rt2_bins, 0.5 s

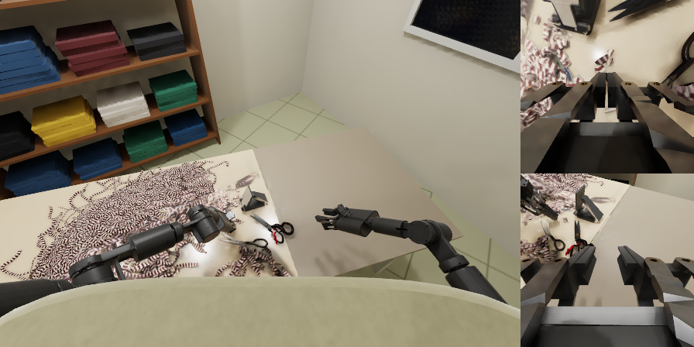R 544 -224 176, 53 49 -69, 67 -74 -1, 31. L 579 142 34, 34 -18 -92, -78 -59 -18, 3. Base. Camera 120 0 943, 64 2 -77, 0 -100 -2

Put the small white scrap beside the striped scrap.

0 128 128 128 128 128 128 151 128 128 121 128 128 128 185 128 128 128
